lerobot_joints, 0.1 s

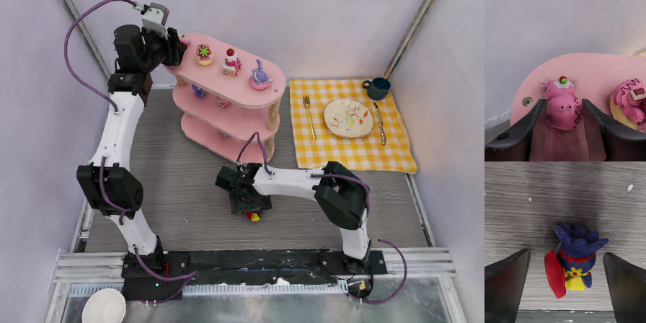R joints 62 112 77 -51 14 55, 175 2 21, 25 -4 -97, 12 -99 7, 73. L joints -4 103 109 -11 21 3, 541 210 399, 90 -42 -9, -42 -91 -2, 35. Camera -174 26 955, 50 0 -87, -1 -100 -1
{"right_j1.pos": 61.7, "right_j2.pos": 112.3, "right_j3.pos": 77.5, "right_j4.pos": -50.8, "right_j5.pos": 14.2, "right_j6.pos": 54.9, "right_grip.pos": 84, "left_j1.pos": -4.3, "left_j2.pos": 103.1, "left_j3.pos": 109.1, "left_j4.pos": -11.5, "left_j5.pos": 21.1, "left_j6.pos": 3.2, "left_grip.pos": 40}

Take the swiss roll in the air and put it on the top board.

{"right_j1.pos": 61.7, "right_j2.pos": 112.3, "right_j3.pos": 77.4, "right_j4.pos": -50.8, "right_j5.pos": 14.4, "right_j6.pos": 54.8, "right_grip.pos": 85, "left_j1.pos": -4.3, "left_j2.pos": 103.3, "left_j3.pos": 109.2, "left_j4.pos": -12.3, "left_j5.pos": 21.2, "left_j6.pos": 3.4, "left_grip.pos": 0}
